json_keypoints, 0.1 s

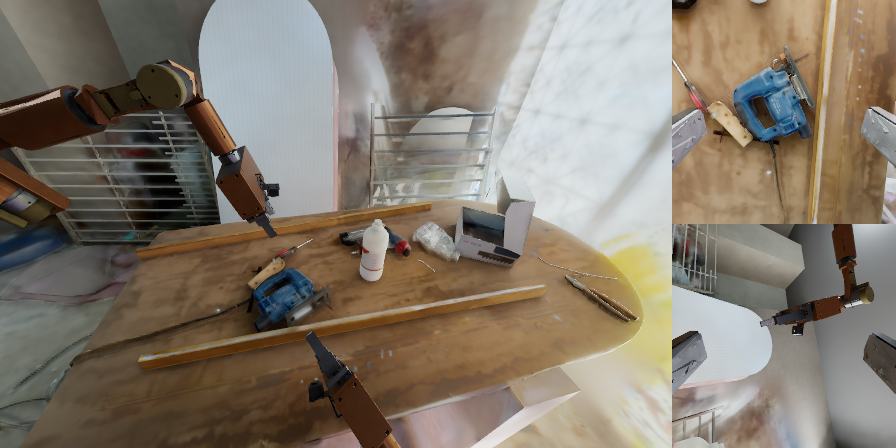R 465 37 212, 64 61 47, -51 -12 85, 83. L 679 146 324, 8 -31 -95, -96 -26 0, 83. Base. Camera 247 -1 614, 82 0 -57, 0 -100 1
{"right": {"points": [388.1, -36.1, 156.0, 491.0, 43.5, 168.4, 438.1, 31.0, 256.3]}, "left": {"points": [669.4, 183.1, 438.1, 629.6, 132.5, 324.4, 729.4, 159.7, 324.4]}, "base": [0.0, 0.0, 0.000]}

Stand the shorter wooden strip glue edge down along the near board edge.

{"right": {"points": [388.1, -36.1, 155.9, 491.1, 43.6, 168.1, 438.0, 31.0, 256.6]}, "left": {"points": [669.3, 183.0, 438.1, 629.2, 132.4, 324.4, 729.5, 159.6, 324.4]}, "base": [-5.1, 9.0, 0.018]}
